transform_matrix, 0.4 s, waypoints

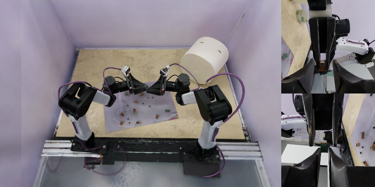R 297 -8 171, 6 100 1, 13 0 -99, 13. L 312 15 177, 34 -94 4, -13 -1 99, 34. Camera -139 -23 915, 48 7 -87, 8 -100 -3
right matrix: 0.990 0.126 0.060 0.297 -0.060 -0.002 0.998 -0.008 0.125 -0.992 0.006 0.171; gripper: 0.013
left matrix: 0.932 -0.133 0.337 0.312 0.339 -0.006 -0.941 0.015 0.127 0.991 0.039 0.177; gripper: 0.034

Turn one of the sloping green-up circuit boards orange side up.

right gripper: 0.000
left matrix: 0.934 -0.119 0.336 0.313 0.338 -0.005 -0.941 0.015 0.114 0.993 0.035 0.173
